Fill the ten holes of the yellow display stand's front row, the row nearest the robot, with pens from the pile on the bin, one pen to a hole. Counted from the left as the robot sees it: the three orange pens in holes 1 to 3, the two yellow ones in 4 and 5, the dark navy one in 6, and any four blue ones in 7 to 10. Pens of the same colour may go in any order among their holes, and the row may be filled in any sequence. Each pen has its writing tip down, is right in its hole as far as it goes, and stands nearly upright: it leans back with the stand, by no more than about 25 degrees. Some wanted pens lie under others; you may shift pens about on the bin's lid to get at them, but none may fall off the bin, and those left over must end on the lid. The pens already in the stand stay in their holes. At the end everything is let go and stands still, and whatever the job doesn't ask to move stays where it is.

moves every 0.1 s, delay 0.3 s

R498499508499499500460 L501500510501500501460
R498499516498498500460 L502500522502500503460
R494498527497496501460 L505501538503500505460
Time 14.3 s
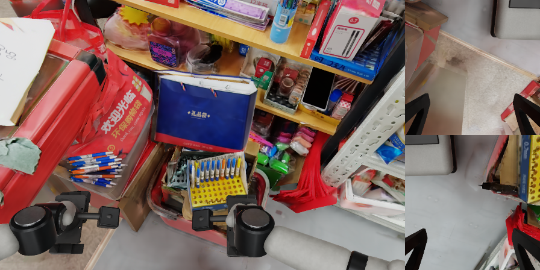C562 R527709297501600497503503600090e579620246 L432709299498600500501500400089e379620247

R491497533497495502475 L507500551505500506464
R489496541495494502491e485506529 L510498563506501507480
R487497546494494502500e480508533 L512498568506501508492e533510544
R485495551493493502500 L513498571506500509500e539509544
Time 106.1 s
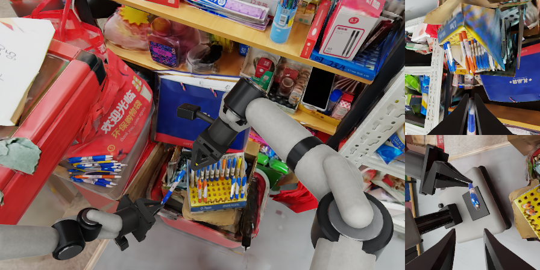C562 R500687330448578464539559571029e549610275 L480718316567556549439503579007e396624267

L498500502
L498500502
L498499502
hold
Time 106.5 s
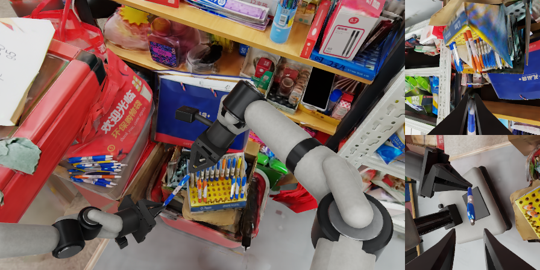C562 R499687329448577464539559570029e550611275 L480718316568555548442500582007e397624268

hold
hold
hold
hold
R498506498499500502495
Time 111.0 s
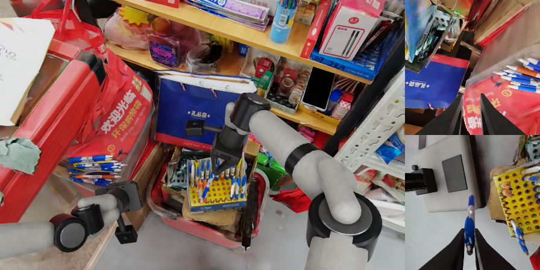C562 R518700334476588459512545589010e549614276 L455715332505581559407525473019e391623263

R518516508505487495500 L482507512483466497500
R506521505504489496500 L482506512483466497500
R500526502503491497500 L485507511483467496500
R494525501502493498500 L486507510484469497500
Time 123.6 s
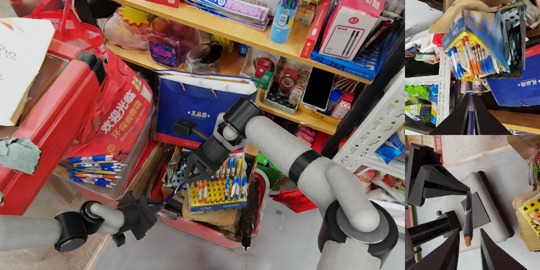C562 R496696325445577468541559570021e554616274 L480717316564562546443499582005e400619269

R498501500
hold
hold
hold
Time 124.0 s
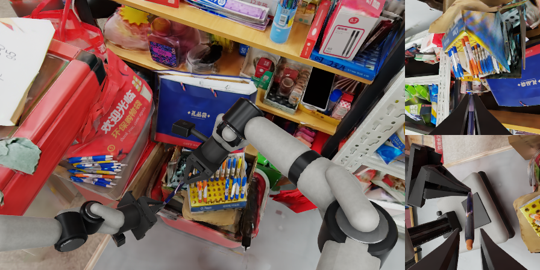C562 R495696325444577468540559570021e554616275 L480717316564562546443499582005e400619269

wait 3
R500500500500500500495
R500500501500500500495
R500500500500500500491
R500500500500500500492
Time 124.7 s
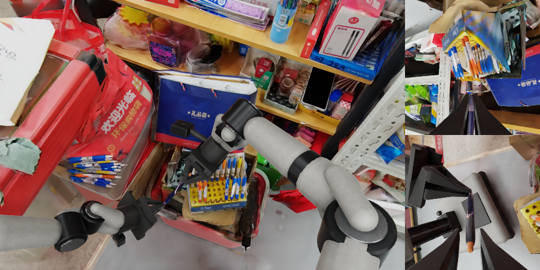C562 R495696325444576467540559570017e553616275 L480717316564562546443499582005e400619269

R501500500500500500494
R501500500500500500495
R501500500500500500495
R500500500500500500495
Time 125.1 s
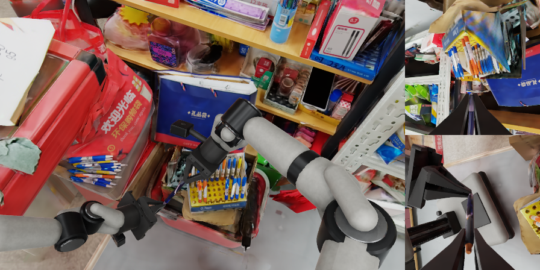C562 R495696325444577467540559570009e553616275 L480717316564562545443499582005e400619269

R500500500500500500505
hold
hold
hold
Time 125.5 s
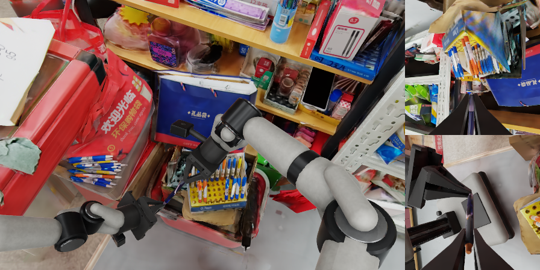C562 R495696325444577467540559570008e553616275 L480717316564562545443499582005e400619269

R500499500 L501500500500500500515
R501499500 L500500500500500500515
R501499501 L494494496500499500512
R501498501 L487488492
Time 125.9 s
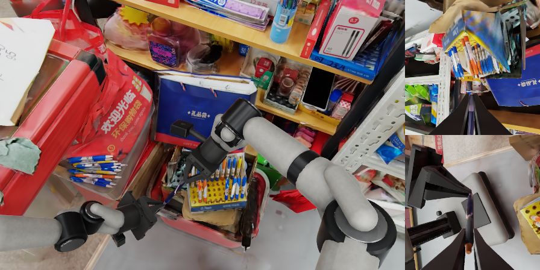C562 R495696325444577467540559570008e553616275 L480717316564562545443499582013e399619268

R504499502501498499500 L482489498496490499500
R507500504501496498500 L481490509494481497500
R512501506502493497500 L480497514490471496500e485503487
R512500507503491497500 L480499519489466495500e486507489
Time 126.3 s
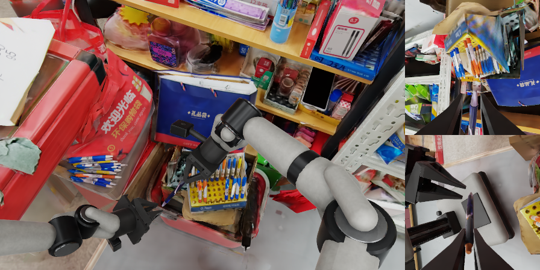C562 R495696325445577467539559571008e553616275 L476716314563562546439502580019e397618266

R514500508504489496500 L478505516486465495500
R518501509504488495500 L478506515486465495500
R522501511505485494500 L479504515486465495500
R524502512505484494500 L481500517488466494500
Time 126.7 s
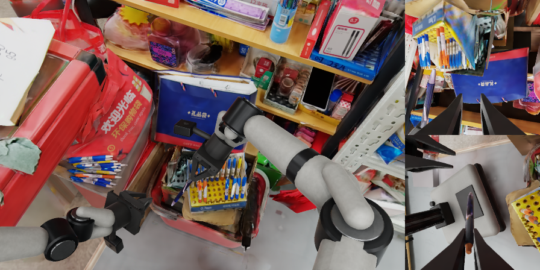C562 R502698328454581464532553578008e551615275 L467715321540568561410518540019e392618262

R525502512506483493500 L480503515487466494500
R526503512506482493500 L479505514486465494500
R526502512506482493500 L481504514486465494500
R526502513505483493500 L481504514487466494500
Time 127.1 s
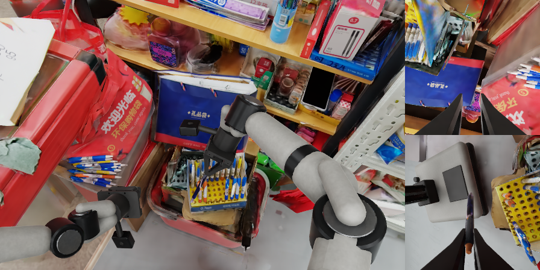C562 R512699333470587462517544588008e549614276 L459715329516576563405528489019e391622262

R521508511505484493500 L483504513487467494500
R515514508505486494500 L484505512486467494500
R504520504503488496500 L483505513486466495500
R499524503503491496500 L481506513486465495500
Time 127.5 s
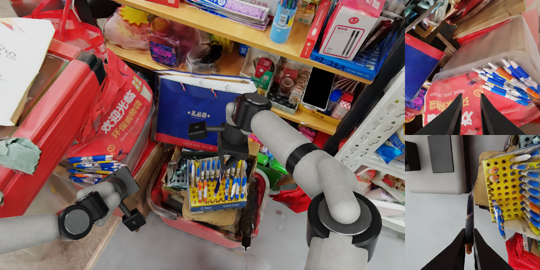C562 R522702337488592464499536593008e548615277 L451716335495586551424530442019e391627265

R496525501502493497500 L485506511487468494500
R494523501502494498500 L487506510487471494500
R496518502502496499500 L490508508489477495500
R497514502501497499500 L493509507491482496500
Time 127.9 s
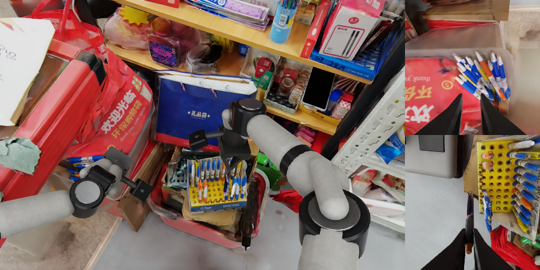C562 R522709338496594466490534594008e546617278 L444716341483593534457524413019e394632269

R498510505 L495512506492484497500
R497508507 L495512508493484497500
R496506506 L497511506494487497500
R496504506 L499509504494490497500
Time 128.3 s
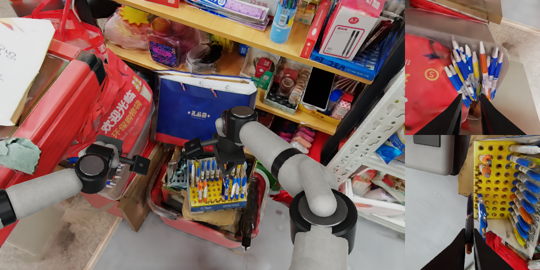C562 R521716339499594466487533593008e544621280 L438719346480596517487514402019e399637273

R497501504 L501506500496494498500
R499500502 L502502498498498498500
L504501497
R499499501 L503501498
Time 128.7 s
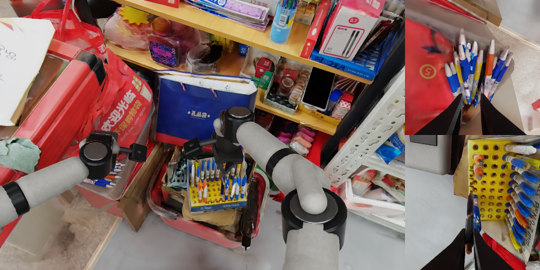C562 R521717340499594467487533593008e542623281 L436722349480597510499510401019e402640275

L503500498
R499499502 L503500498
L502500499
hold
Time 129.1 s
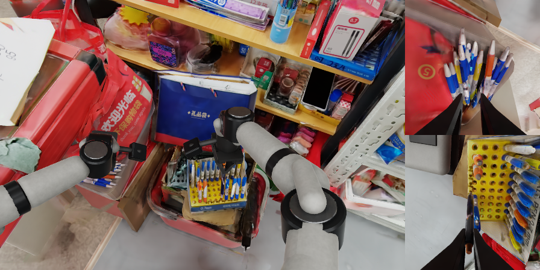C562 R521717340499594467487533593008e542623281 L437722348480598510500510400019e402640275

hold
hold
hold
R500503501 L509508494498501499495
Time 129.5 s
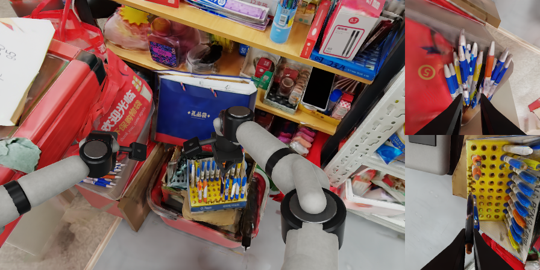C562 R520717341499594467487532594008e542623281 L437722348481598509500509400019e403641275

R500505502 L516515490497503498495
R500507501 L522524487497504497491
R499507500500501500500 L523527487497504496495
R500506498 L514524493499503498500
R500506498 L503519499
R500504499 L497510503
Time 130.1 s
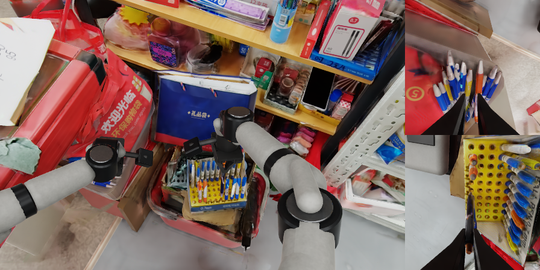C562 R520719341499594467487533593008e541625282 L444729344486599506497505400010e404644276

R500503499 L498504503
L499500504
L499499505
L498499505
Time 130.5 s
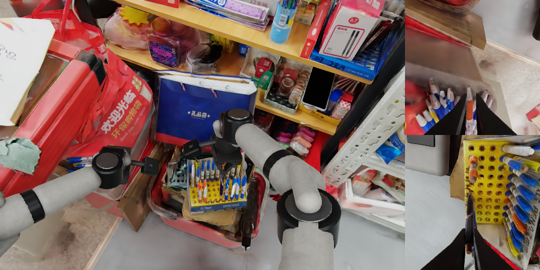C562 R520720341499594467487533593008e541625282 L445734342487599504496503400010e405647276

L499500504
L499500502
hold
hold
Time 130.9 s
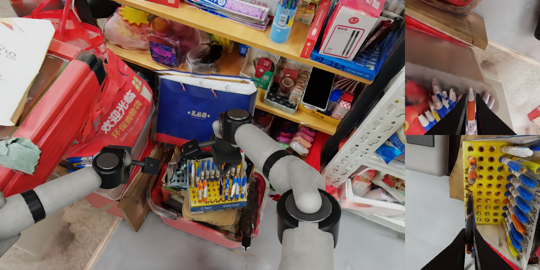C562 R520720341499594467487532594008e541625282 L445734343486599505496505400010e405647276

hold
R500503499 L499502500
R500505498 L499504499
R502509497 L499504500
R503511497 L499506499
R503512497 L499506499
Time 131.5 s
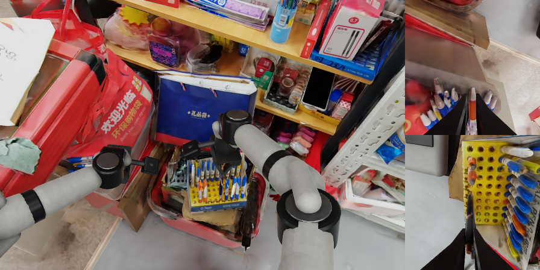C562 R520721341499595467487532594008e541626282 L445734344486599506496506400010e406648276

R502512496 L500505499
R503510497 L500505500
R503509498 L500505500
R502505499 L499504499
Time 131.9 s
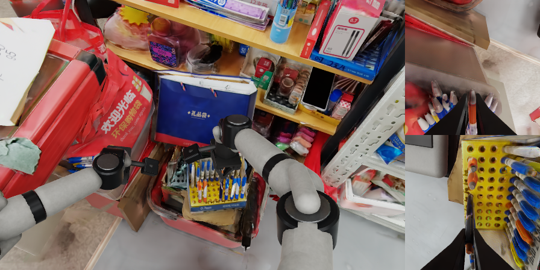C562 R520726339498594467487532594008e542628282 L445736343486599506495505400010e406648276

R502503499 L499502500
hold
hold
R502500501
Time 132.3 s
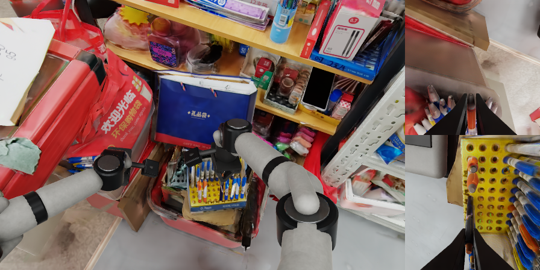C562 R520728338498594467488532594008e542629282 L445737343486599506495505400010e406649276

R502500501
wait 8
R500504498 L500500499500500500495
R499508496 L500500499500500500495
R499511496 L500499500500500500495
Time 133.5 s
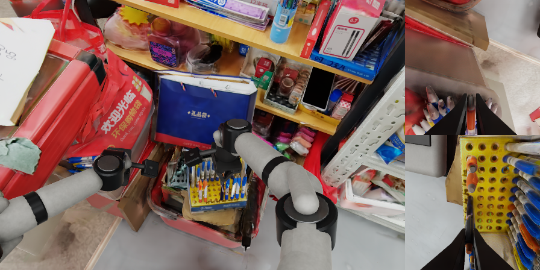C562 R521728338499595467487532594008e542629282 L444737343486599505495505400008e406649276

R499512495 L500499500500500500495
R499508497 L500499500500500500495
R499504499 L500500500500500500505
R499501500
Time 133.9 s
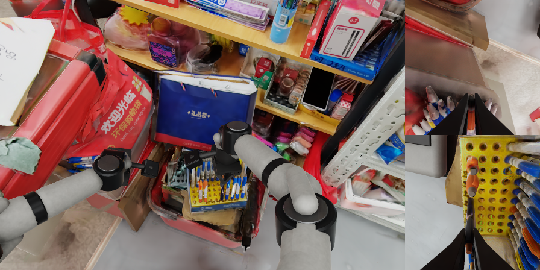C562 R521731337499594467488533594008e542630282 L444737343486599505495505400007e406649276

hold
hold
R498500500500500500522 L500494498
R498500500500500500522 L500489497
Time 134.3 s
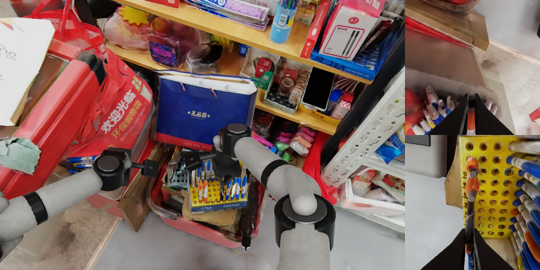C562 R521731337499594467488533594008e542631282 L444737343486599505495505400007e406649275

R498494501500500500515 L500482497
R500488503 L498477497
R500481505 L504476494502504501500
R498476507500501501500 L510477493504509502500
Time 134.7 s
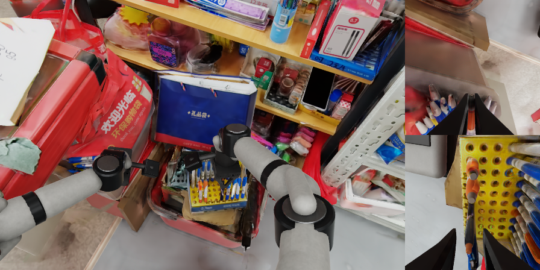C562 R521732337499594467487533594029e542630282 L445734343486599507494506400007e405647275

R499472507500503501500 L518478491507518503500
R499469506499504501500 L521475492511524504500
R493464503497509504500 L520482491514529505500
R488461499495515506500 L515489492515531505500
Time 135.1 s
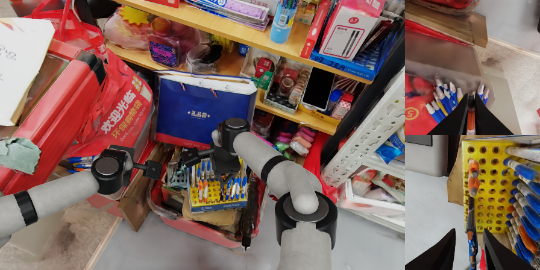C562 R520725338499594467487533594029e542627282 L449726340485598513481510402007e402642274

R486461495494518506500 L511495490515531505500
R485462494494519507500 L510495490515530505500
R483461494493519508500 L513494490515531505500
R484461494493519507500 L514493491515531505500
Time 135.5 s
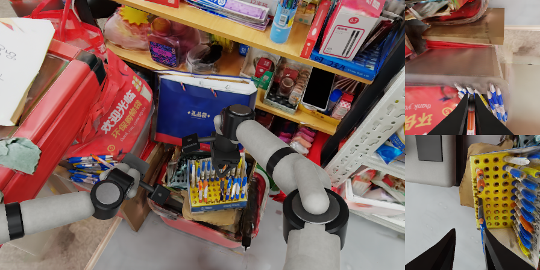C562 R515710337485591462504539592029e544620280 L458722335491591541437526427007e397635270

R485461494493519507500 L514493490515531505500
R484461494494519508500 L514494490515531505500
R486464495494517507500 L514494489515531505500
R488468496495516505500 L514494490515531505500
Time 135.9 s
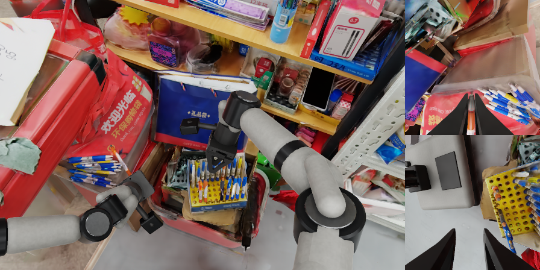C562 R510698335468586459522548585029e546615278 L463721331505582557413532462007e395630268

R489474497497513505500 L513495491515531505500
R490477498498511504500 L511496492515531506500
R493486498498508503500 L512496491514531506500
R494493498498505502500 L515496490514531505500
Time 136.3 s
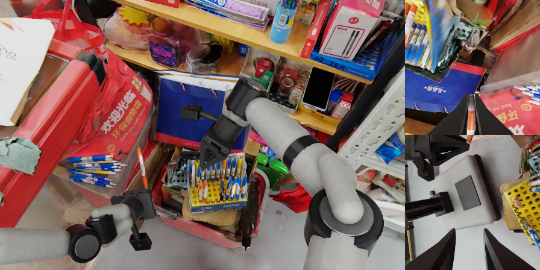C562 R504687332453579461535557574029e548611276 L470719325529570566405529511007e395626266

R493499497499503502500 L516496490515531505500
R492501497 L515497489514530505500
R492505495 L513496491512526504500
R494507495 L511496494511522504500
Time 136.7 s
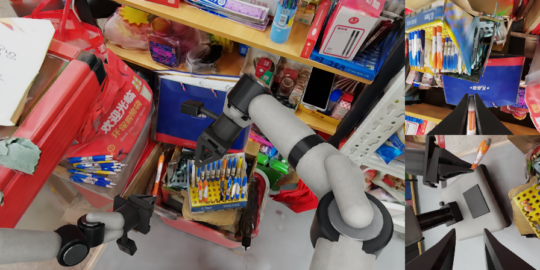C562 R502684331448577463539560570029e549610275 L475718320552560561418515556007e397623267

R495507496 L507497496508515503500
R496505497 L506497498505510501500e499502500
R497502498 L503497500503505500500e497503499
R499499498
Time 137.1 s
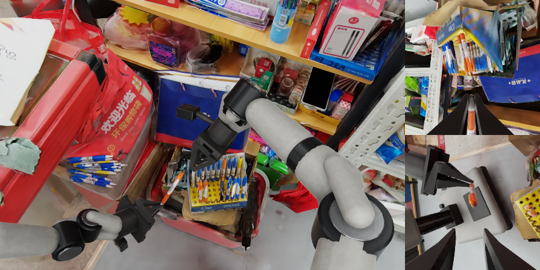C562 R500687330448577464539560570029e550611275 L479718316566556550439502579007e399622269

R500498499 L498501500
hold
hold
hold
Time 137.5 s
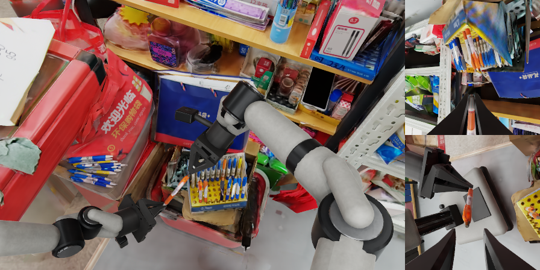C562 R499688329447577464539560570029e550612275 L481717316569554548443500582007e399622269

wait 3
R497505496501501500495
R495511491503502500495
R492516488502501500493
R491518490
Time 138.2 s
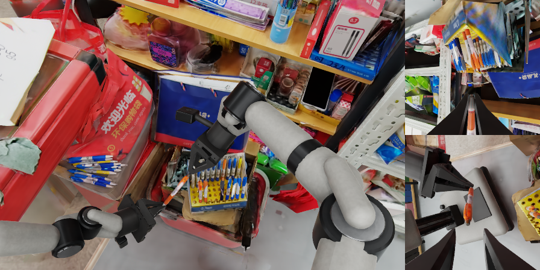C562 R498688328447577466540559570026e551612275 L481717316569555548443499582007e399622269

R490516493
R491514493
R494508496
R496504497
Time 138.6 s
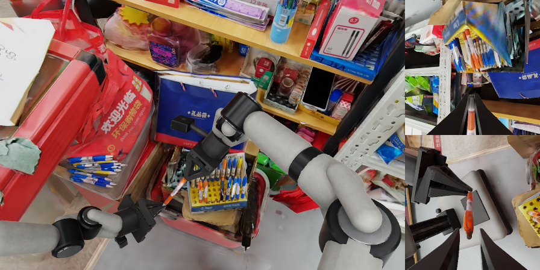C562 R496693325446578468541557571021e553614274 L481717316569555548443499582007e399622269

R498502499
R499502499
R499502499
R499502499
